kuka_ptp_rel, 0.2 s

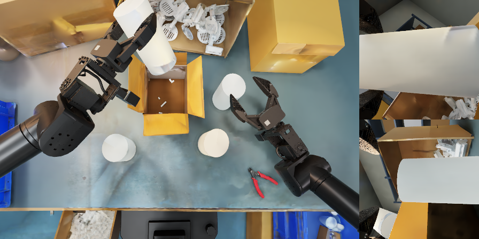R joints -36 -68 77 -94 118 42 -3, 529 -223 228, 79 61 5, -61 80 0, 92. L joints -68 52 -80 -105 -72 17 -15, 656 66 388, 85 -52 -3, 40 69 -60, 88. Camera 308 1 871, 16 -5 -99, 0 -100 5

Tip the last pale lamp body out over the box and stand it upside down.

R: GRIP(92.4)
L: PTP_REL {A1 -1.32, A2 -0.35, A3 -1.83, A4 -1.99, A5 -8.25, A6 -0.31, A7 -4.23}
L: GRIP(77.3)
